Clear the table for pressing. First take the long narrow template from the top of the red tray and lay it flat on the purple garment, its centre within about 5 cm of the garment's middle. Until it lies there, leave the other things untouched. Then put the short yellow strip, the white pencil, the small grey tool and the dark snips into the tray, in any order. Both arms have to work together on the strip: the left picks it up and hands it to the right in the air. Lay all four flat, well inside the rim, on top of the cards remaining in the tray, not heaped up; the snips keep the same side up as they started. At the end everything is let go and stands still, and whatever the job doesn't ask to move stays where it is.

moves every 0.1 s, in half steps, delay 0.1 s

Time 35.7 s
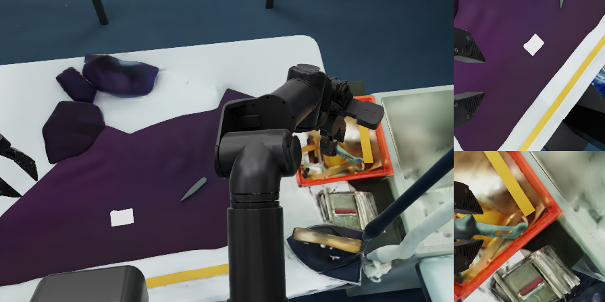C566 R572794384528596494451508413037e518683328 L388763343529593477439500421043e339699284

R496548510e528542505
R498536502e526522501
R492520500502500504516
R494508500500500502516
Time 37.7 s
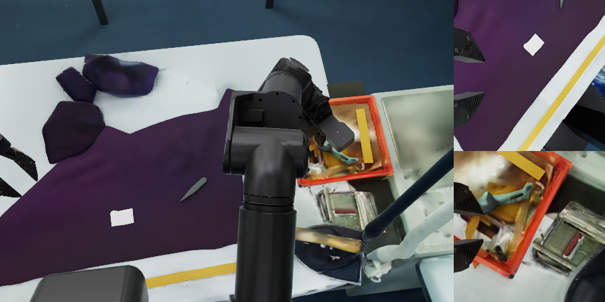C566 R554791380520598502416518450035e521673325 L388763343529593477439500421043e339699284

R405498475520550507500
R403498473520550507500e527454477
R403498473518550507500e533454474
R394500471519552511500
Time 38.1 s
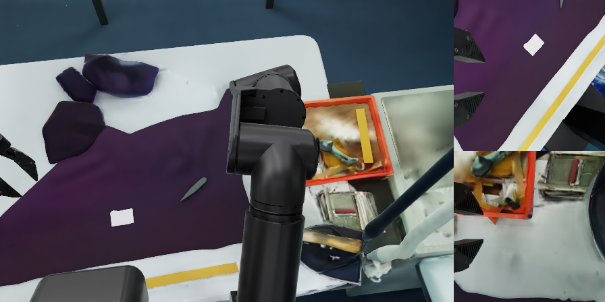C566 R534792375518598510402519489035e522664321 L388763343529593477439500421043e339699284

R394502471520552507500
R398502467520552505500e501466478
R394502465518550505500e503476484
R386504463518550507500
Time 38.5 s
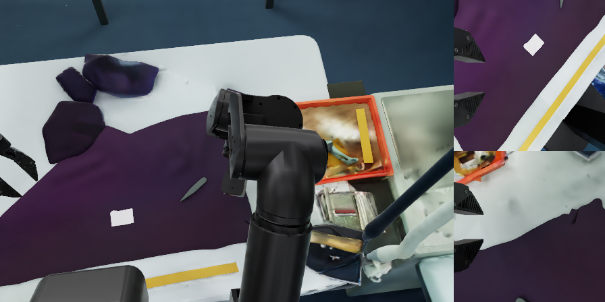C566 R513792370519597518406513532035e521658317 L388763343529593477439500421043e339699284

R382504466518550505500
R382504464518548503500e461514512
R396504467516540503500e473528519
R406506463512532507500
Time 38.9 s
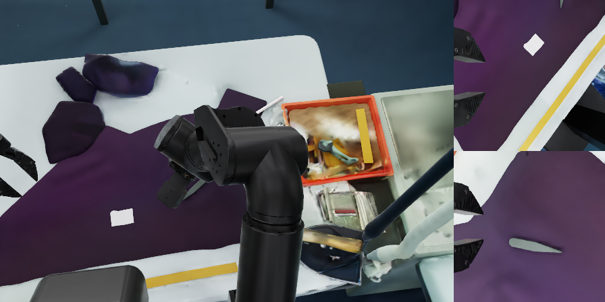C566 R491792365524594524425503566035e515658318 L388763343529593477439500421043e339699284

R447504481506516504500
R479504489
hold
hold
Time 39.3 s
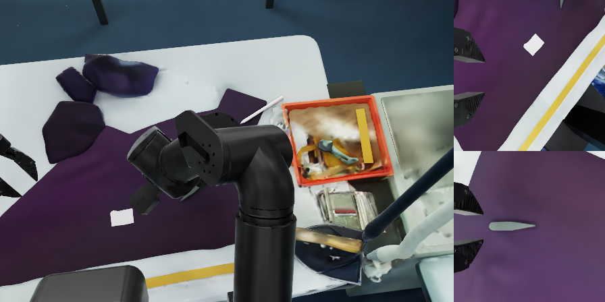C566 R484794363524594525430499571035e510663320 L388763343529593477439500421043e339699284

hold
R500532498
R500564496
R502566490
R506552494e521558527
R504534500e533550522
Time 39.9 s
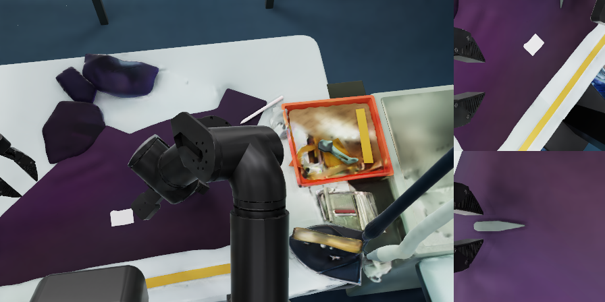C566 R485804362525593525429500571035e510670324 L388763343529593477439500421043e339699284

R498528492
R496512496500498500471
R498502502500498500471e508508504
R500500502500498500480e510506502
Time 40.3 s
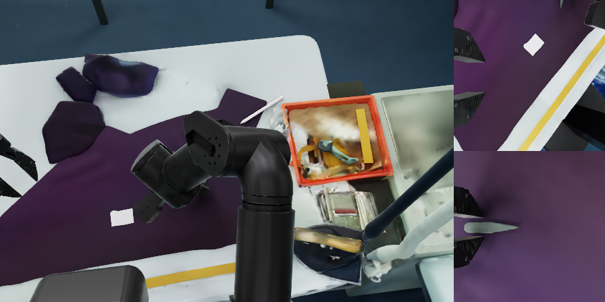C566 R484806362525594525429500570015e513674326 L388763343529593477439500421043e339699284

R502502498500500500492
R500502498500500500492
R500502498500500500492
hold
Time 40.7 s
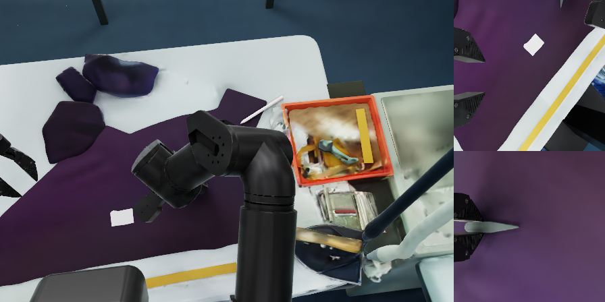C566 R485807362525594525429500571015e514674325 L388763343529593477439500421043e339699284

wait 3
R502482500
R506462502
R511436513
R513422517e549456480
R509448516e539476488
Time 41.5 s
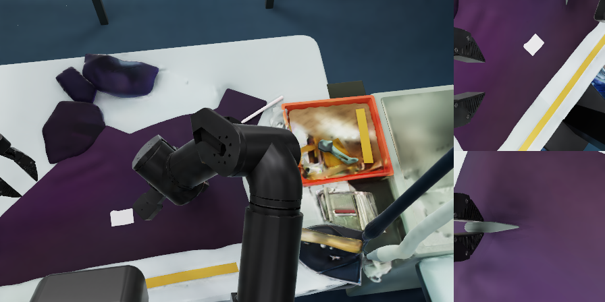C566 R487796362525594524429501571015e517669323 L388763343529593477439500421043e339699284

R498480508
R500494504
R500494506
R500494506
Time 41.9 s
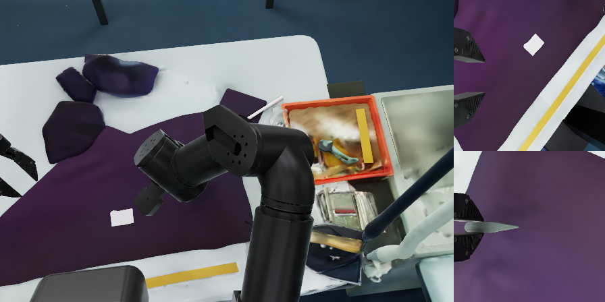C566 R487795362525594524429500571015e520667323 L388763343529593477439500421043e339699284

R500496506
R500496504
R500498504
hold
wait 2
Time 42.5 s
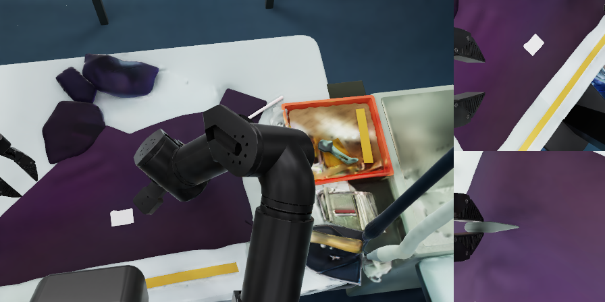C566 R487794363524593527428498569015e524665321 L388763343529593477439500421043e339699284

R546498498508492502490
R590496496518482501490
R624494490522472499490
R624490494526460499490
R632486506522456497490
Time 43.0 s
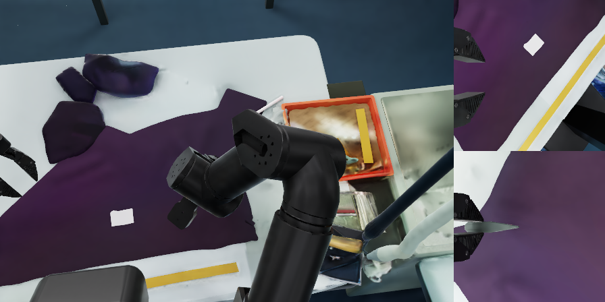C566 R505792365513587547415486550015e532660316 L388763343529593477439500421043e339699284

R635482515516456493490
R638478541506462490490
R637478555493466488490
R628474584487480487490
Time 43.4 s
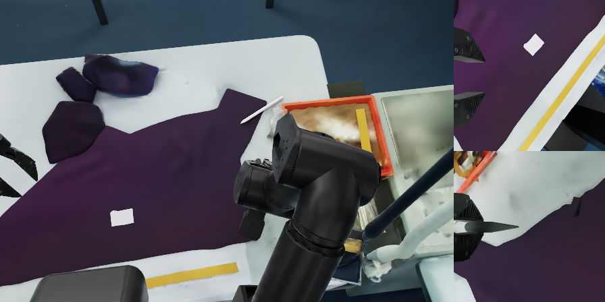C566 R528789371499586551403487519015e538654310 L388763343529593477439500421043e339699284

R619478592481492485490
R593486596479502487490
R585496592479514489490
R564508587484524493490
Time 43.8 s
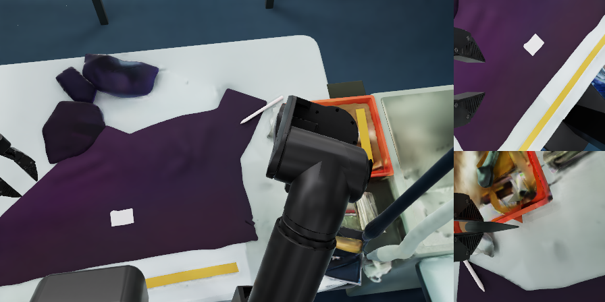C566 R550786391509593535403500524015e536662316 L388763343529593477439500421043e339699284

R556516583486530495490
R552528574490538496490
R552534572496546498490
R543546556502548500490
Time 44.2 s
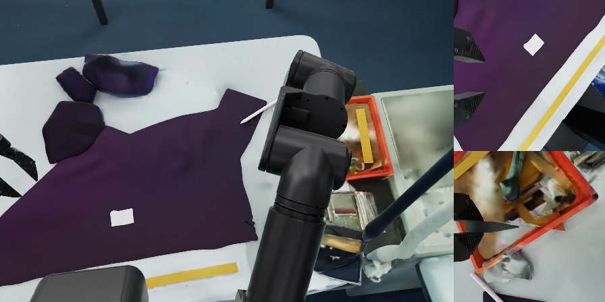C566 R560789404518595526413504549015e536678323 L388763343529593477439500421043e339699284

R538552548508546502490
R521552525506532502490
R513548513504520502490
R502538504502508502490
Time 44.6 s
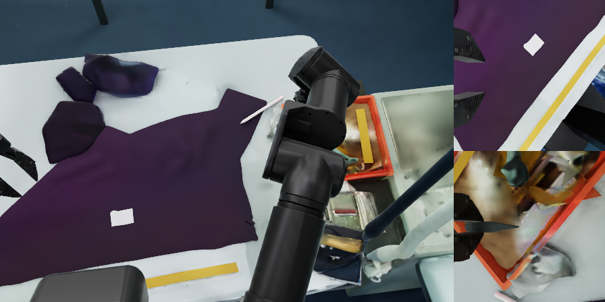C566 R565798412524594525428500569015e538693326 L388763343529593477439500421043e339699284

R502530500
R500518498500500500516
R500508498500500500516
R498502500500500500513
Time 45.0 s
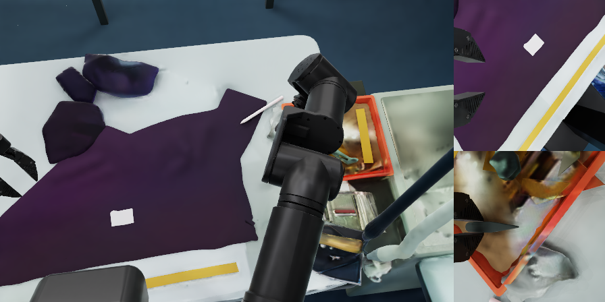C566 R565802412524594525428500570024e538697326 L388763343529593477439500421043e339699284

R498502498500500500505
hold
hold
hold
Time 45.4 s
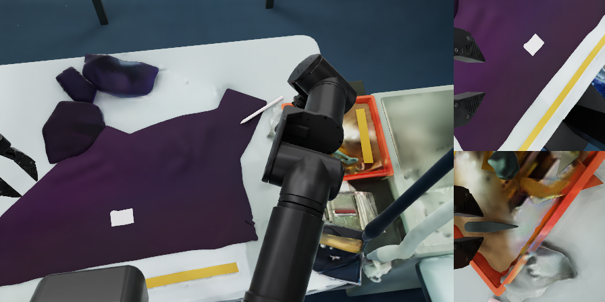C566 R565802411524594525428500570029e538696326 L388763343529593477439500421043e339699284

hold
R500478500
R500456500
R467442512502508498500
R435444515504516494500
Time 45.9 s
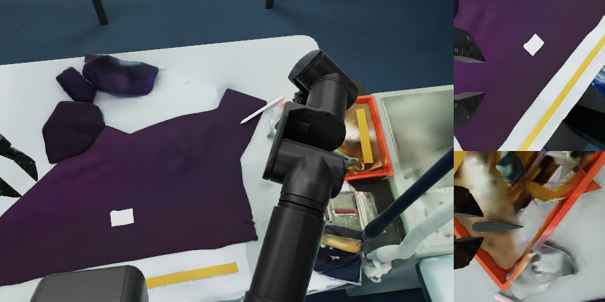C566 R562794412528593525432501573029e534690326 L388763343529593477439500421043e339699284

R393458521506516496500
R379472520504514496500
R375490514502512498500
R375502514504510500500
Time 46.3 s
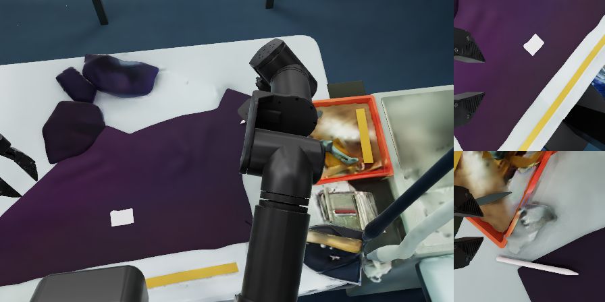C566 R540789417534591524440500580029e523683328 L388763343529593477439500421043e339699284

R396512507502508500500
R414518500500506500500
R456514500
R482506499e504506502
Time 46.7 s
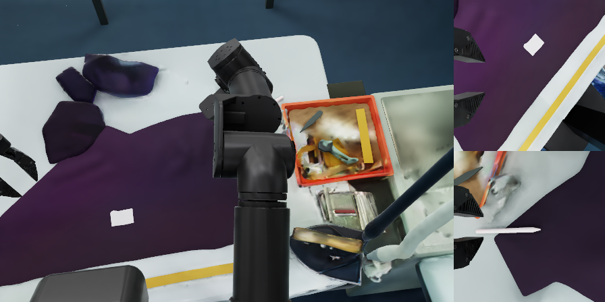C566 R526791417535591524443500582029e516684328 L388763343529593477439500421043e339699284

Re512502499
R496504498
R498502498
hold
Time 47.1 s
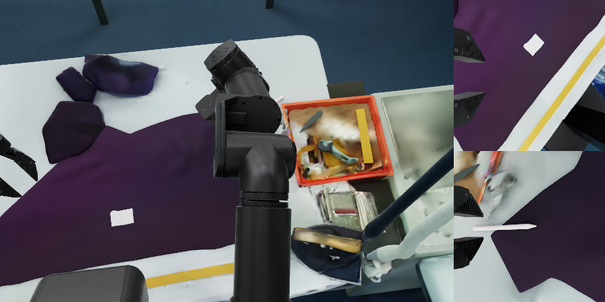C566 R526791417535591524443500582029e516686329 L388763343529593477439500421043e339699284

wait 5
R494532498500496500500
R490566498500492500500
R494572492498494498500
R496556494
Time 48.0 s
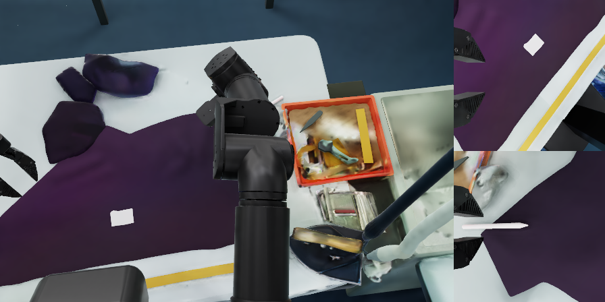C566 R525800416534591525441500581029e516690329 L388763343529593477439500421043e339699284

R498534502e514530503
R498524500e518524501
R496514498500500504471
R496504500500500502471
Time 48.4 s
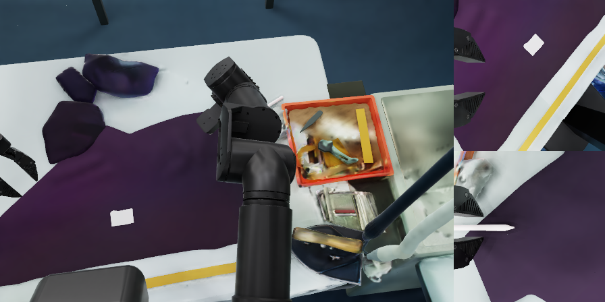C566 R525805417534591525440500580020e517696330 L388763343529593477439500421043e339699284

R500500500500500500480
R500500500500500500493
R500500500500500500493
R500500500500500500493
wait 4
R510470498
R522440493
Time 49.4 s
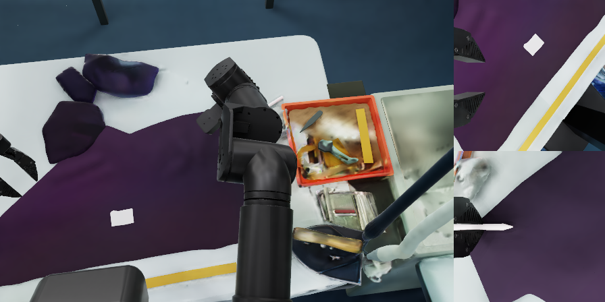C566 R525804416533591524440500580007e519692329 L388763343529593477439500421043e339699284

R540394496
R548368492
R550360494
R548368494e550414462
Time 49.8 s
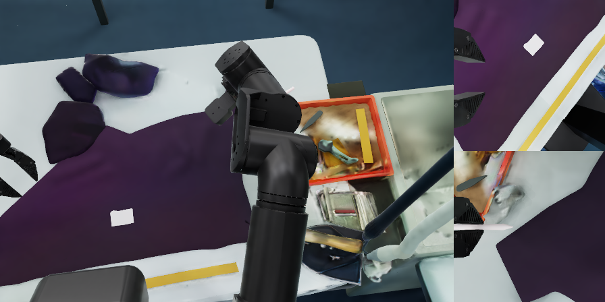C566 R533781414533591524440500580008e525677326 L388763343529593477439500421043e339699284

R530424497e535454476
R504474502
R496500496
hold
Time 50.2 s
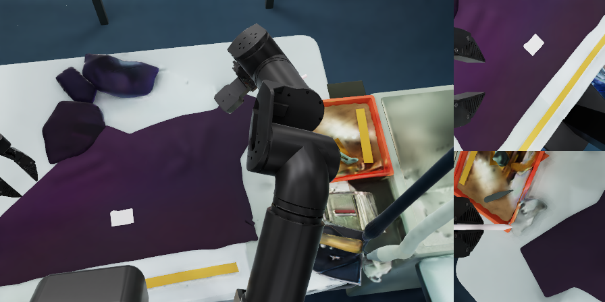C566 R537772413533591525441500581008e530669322 L388763343529593477439500421043e339699284

hold
hold
R516516495e500504502
R555554481498504500493e504514506
R602594459496510498493e510528510
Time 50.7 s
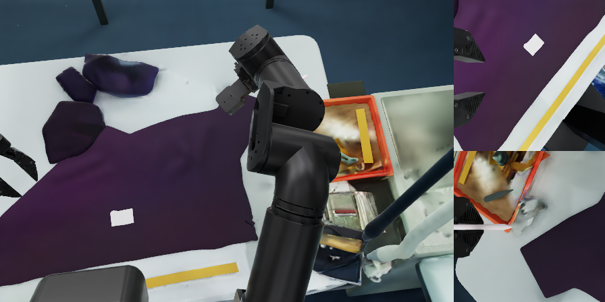C566 R543778412533591525442498581008e531671323 L388763343529593477439500421043e339699284

R635610441496514496493e513534511
R633594439498514496493e512530509
R598558453498508496493e510520506
R545524476e504508502
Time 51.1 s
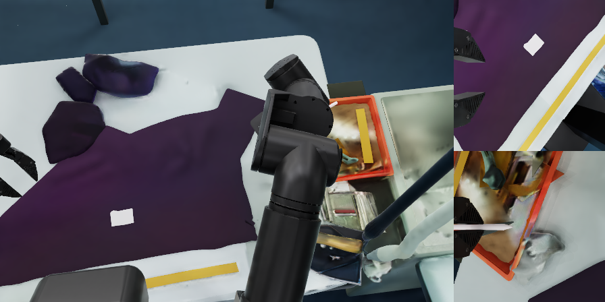C566 R563793403536591522447500585008e532675324 L388763343529593477439500421043e339699284

R512504493
hold
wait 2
R510520494
R519542485
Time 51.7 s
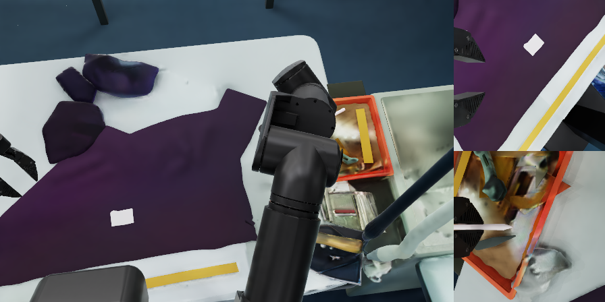C566 R565795402535591523447499585008e533677324 L388763343529593477439500421043e339699284

R517544483
R509534488
R502516498502502500517
R500506500502502500517
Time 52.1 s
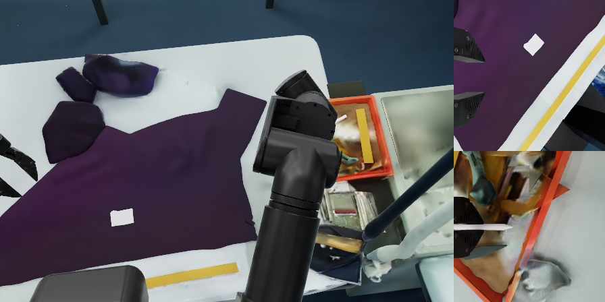C566 R567801400536590522448500585013e533680325 L388763343529593477439500421043e339699284

R498504498500500500514
R498502500500500500506
hold
hold
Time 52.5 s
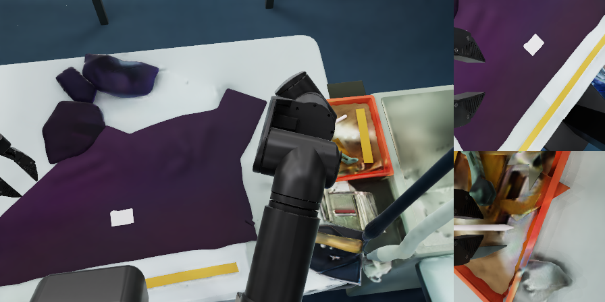C566 R567801400536590522448500585023e533678325 L388763343529593477439500421043e339699284

hold
R492472494
R483442489
R488404499
R496388500
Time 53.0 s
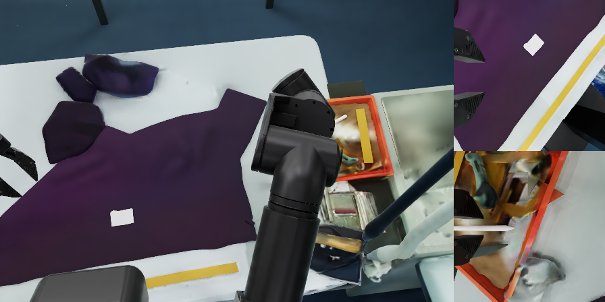C566 R564792398536591521448501585023e532673323 L388763343529593477439500421043e339699284

R500426506
R502472506e511486489
R504498496e512500497
hold
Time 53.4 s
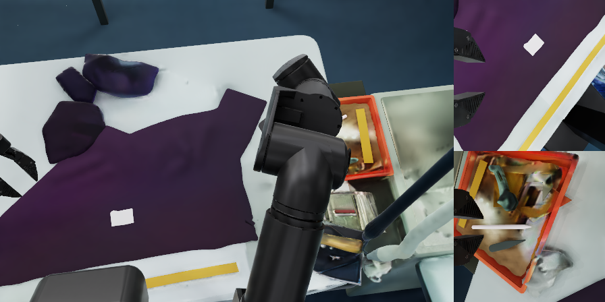C566 R564783398536591522448500586023e533666320 L388763343529593477439500421043e339699284

hold
hold
hold
hold
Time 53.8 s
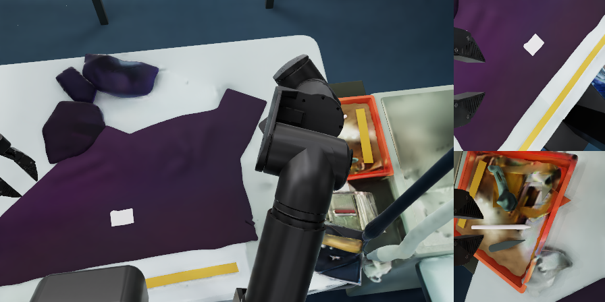C566 R564783398536590522448500585023e533665319 L388763343529593477439500421043e339699284

hold
hold
hold
hold
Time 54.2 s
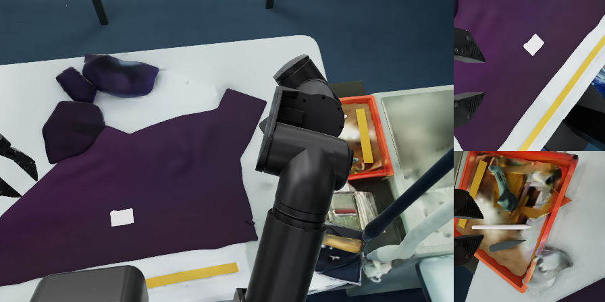C566 R565783398536590522448500585023e533665319 L388763343529593477439500421043e339699284

hold
hold
hold
hold
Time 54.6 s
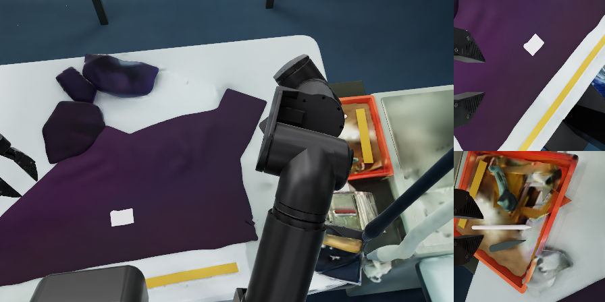C566 R565783398536590522448500585023e533665319 L388763343529593477439500421043e339699284

done
